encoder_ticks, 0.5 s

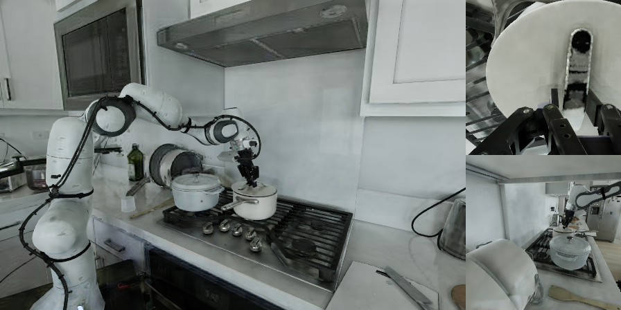R joints -11 9 11 -103 -11 126 7, 672 -34 181, 26 -11 -96, 7 99 -10, 30. Camera 69 -796 477, 54 83 -17, 84 -55 0
1917,2147,2178,882,1924,3486,2127,30

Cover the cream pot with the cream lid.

1918,2146,2175,880,1933,3484,2123,50
